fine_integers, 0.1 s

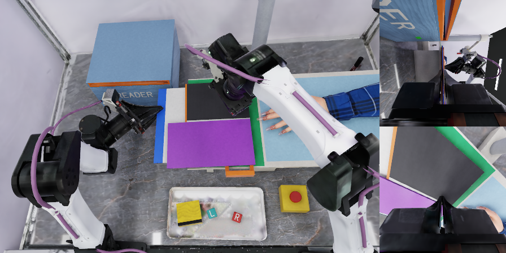R 373 -28 163, 28 20 -94, 60 -80 0, 0. L 387 188 139, 71 -70 1, 0 1 100, 4. Camera -4 4 835, 43 11 -89, 6 -99 -10
37289,-2810,16298,-28408,-9399,-5054,0,38672,18753,13939,14727,6169,6153,356

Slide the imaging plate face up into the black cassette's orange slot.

36431,-2429,13451,-28525,-9526,-3793,0,37795,14809,13755,14963,5750,5784,0
